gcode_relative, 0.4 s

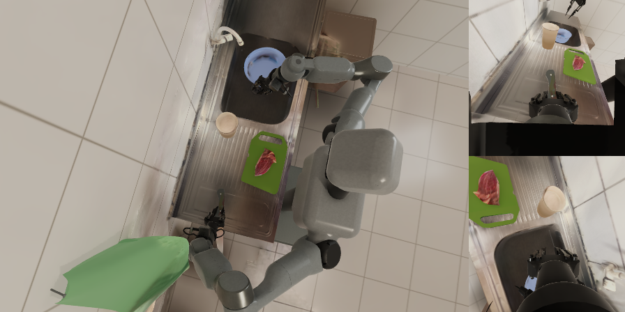R 361 -431 292, 42 2 -91, 88 -26 40, 31. L 387 158 208, -6 -65 -76, -97 -13 19, 30. Camera 315 160 1578, 5 -19 -98, -97 -25 0

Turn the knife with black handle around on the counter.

T1 G91 G1 X0.0 Y0.0 Z0.0 A0.0 B0.0 C0.0 S32.2
T2 G91 G1 X-15.7 Y-0.8 Z1.9 A-0.1 B-1.8 C-9.5 S0.0
